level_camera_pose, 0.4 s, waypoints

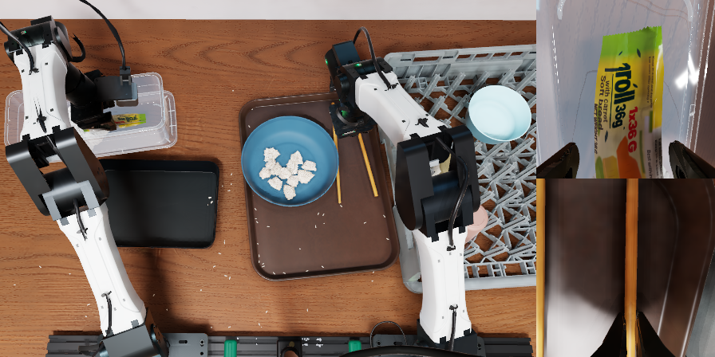R 195 891 437, 21 97 12, 96 -23 18, 5. L -337 851 445, 21 98 1, 17 -3 -99, 53. Camera 914, 0 94 34, 100 0 0
R549723359521597512596477518005 L416713361521598501517497401053

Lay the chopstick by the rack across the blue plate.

R548717361519597512596479517000 L418687355519597516521512403052
